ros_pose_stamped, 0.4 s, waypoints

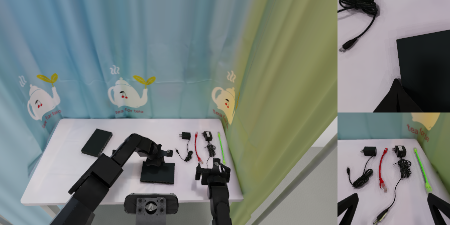R 447 -234 81, 94 -2 -35, -2 -100 0, 99. L 507 -14 14, 9 -48 -87, -96 18 -20, 0. Camera -51 -20 901, 72 -2 -70, 0 -100 3
right_pose: {position: {x: 0.4472, y: -0.2339, z: 0.0813}, orientation: {x: 0.822, y: -0.008, z: 0.570, w: 0.007}}
right_gripper: {position: 0.0993}
left_pose: {position: {x: 0.5069, y: -0.0137, z: 0.0137}, orientation: {x: 0.601, y: -0.758, z: 0.225, w: 0.120}}
left_gripper: {position: 0.0000}

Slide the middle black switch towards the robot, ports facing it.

right_pose: {position: {x: 0.4722, y: -0.2107, z: 0.0775}, orientation: {x: 0.869, y: 0.025, z: 0.494, w: -0.013}}
right_gripper: {position: 0.0758}
left_pose: {position: {x: 0.5160, y: -0.0132, z: 0.0368}, orientation: {x: 0.600, y: -0.760, z: 0.225, w: 0.114}}
